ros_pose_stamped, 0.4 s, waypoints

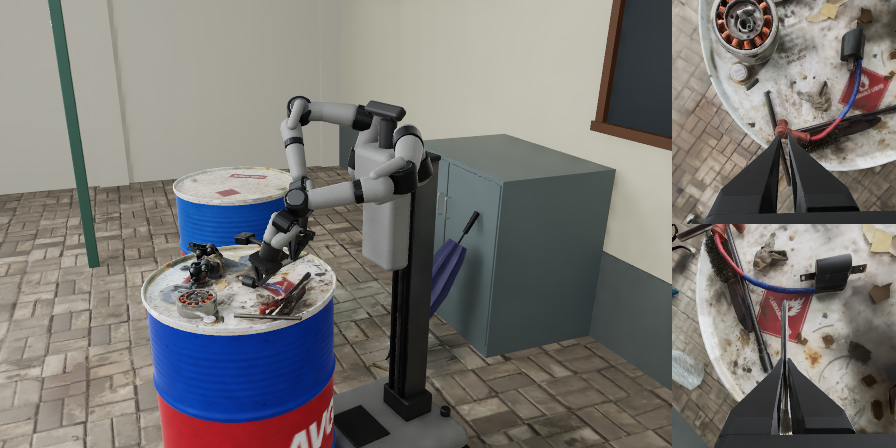R 376 -17 68, 37 35 -86, 37 -91 -21, 6. L 579 181 116, 16 -33 -93, -89 -46 1, 9. Base. Camera 1178 1553 824, -49 -80 -34, -85 52 0
right_pose: {position: {x: 0.3763, y: -0.0166, z: 0.0676}, orientation: {x: -0.951, y: -0.162, z: -0.221, w: 0.146}}
right_gripper: {position: 0.0055}
left_pose: {position: {x: 0.5791, y: 0.1814, z: 0.1158}, orientation: {x: 0.840, y: -0.510, z: 0.158, w: 0.102}}
left_gripper: {position: 0.0095}
base: {forward: 0.0000, left: 0.0000, turn_left: 0.000}

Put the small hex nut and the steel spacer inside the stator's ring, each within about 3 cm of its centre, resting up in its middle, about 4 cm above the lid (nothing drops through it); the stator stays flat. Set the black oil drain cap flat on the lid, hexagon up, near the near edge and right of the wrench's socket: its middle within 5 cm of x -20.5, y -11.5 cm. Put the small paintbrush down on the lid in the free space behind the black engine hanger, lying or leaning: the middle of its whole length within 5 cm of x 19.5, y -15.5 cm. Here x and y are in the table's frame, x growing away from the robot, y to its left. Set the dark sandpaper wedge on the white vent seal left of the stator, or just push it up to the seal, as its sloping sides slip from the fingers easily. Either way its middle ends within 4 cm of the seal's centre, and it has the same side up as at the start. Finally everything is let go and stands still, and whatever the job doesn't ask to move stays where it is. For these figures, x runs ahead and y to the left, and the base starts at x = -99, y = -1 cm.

right_pose: {position: {x: 0.3761, y: -0.0166, z: 0.0671}, orientation: {x: -0.952, y: -0.166, z: -0.215, w: 0.143}}
right_gripper: {position: 0.0000}
left_pose: {position: {x: 0.5793, y: 0.1820, z: 0.1155}, orientation: {x: 0.838, y: -0.512, z: 0.160, w: 0.101}}
left_gripper: {position: 0.0093}
base: {forward: -0.0025, left: -0.0194, turn_left: 0.036}
